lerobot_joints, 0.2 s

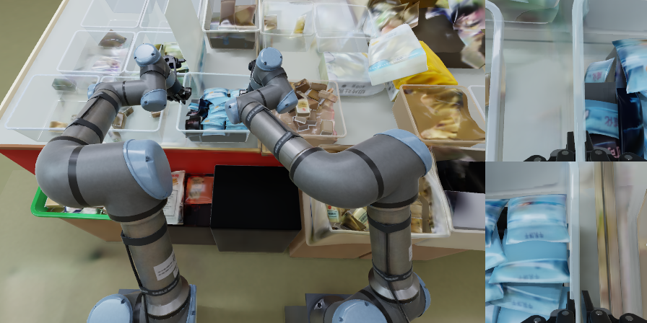R joints -62 -130 -72 -51 90 29, 778 -43 153, 26 13 -96, 0 -99 -14, 11. L joints -81 -124 -80 -52 80 7, 777 247 158, 26 -14 -96, 0 -99 14, 11. Camera 37 -8 999, 48 0 -88, 2 -100 1
{"right_j1.pos": -61.7, "right_j2.pos": -129.6, "right_j3.pos": -72.2, "right_j4.pos": -51.3, "right_j5.pos": 89.6, "right_j6.pos": 29.0, "right_grip.pos": 12, "left_j1.pos": -80.9, "left_j2.pos": -124.2, "left_j3.pos": -79.7, "left_j4.pos": -52.2, "left_j5.pos": 79.9, "left_j6.pos": 6.6, "left_grip.pos": 12}

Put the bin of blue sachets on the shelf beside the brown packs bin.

{"right_j1.pos": -61.8, "right_j2.pos": -130.5, "right_j3.pos": -72.2, "right_j4.pos": -50.5, "right_j5.pos": 89.6, "right_j6.pos": 28.8, "right_grip.pos": 0, "left_j1.pos": -80.9, "left_j2.pos": -125.0, "left_j3.pos": -79.9, "left_j4.pos": -51.3, "left_j5.pos": 80.0, "left_j6.pos": 6.5, "left_grip.pos": 0}
